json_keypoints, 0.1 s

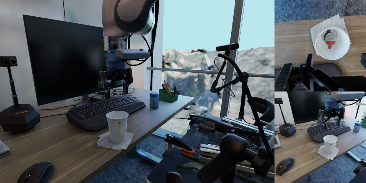R 540 213 183, 0 -1 -100, 2 100 -1, 88. Camera 120 610 340, 61 -76 -23, -78 -63 0
{"arm": {"points": [540.7, 213.9, 302.6, 539.1, 158.7, 183.1, 541.8, 266.8, 182.1]}}

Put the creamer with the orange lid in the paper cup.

{"arm": {"points": [539.8, 212.6, 303.7, 537.9, 158.4, 183.8, 540.9, 266.4, 183.6]}}
